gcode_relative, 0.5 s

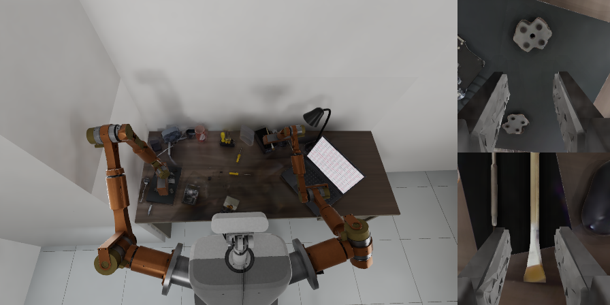R 681 -262 125, 37 6 -93, 17 -98 1, 22. L 415 378 93, -7 5 -100, -99 -8 7, 22. Camera -98 27 1446, 47 -1 -88, -4 -100 -1

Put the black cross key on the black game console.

T1 G91 G1 X0.0 Y0.0 Z0.0 A0.0 B0.0 C0.0 S22.1
T2 G91 G1 X4.9 Y-46.8 Z-3.6 A1.5 B-0.2 C-12.9 S20.7
